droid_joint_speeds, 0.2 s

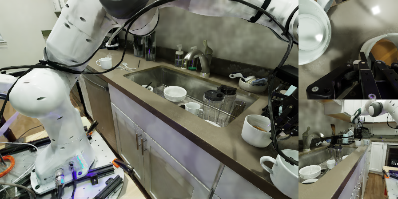R joints -27 39 -32 -72 19 90 -34, 442 -479 59, -17 22 -96, 40 91 14, 8. Camera -21 -494 349, 55 67 -50, 77 -63 0

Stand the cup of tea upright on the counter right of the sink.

[-0.01, 0.00, 0.01, 0.00, 0.02, 0.01, -0.02, 0.54]
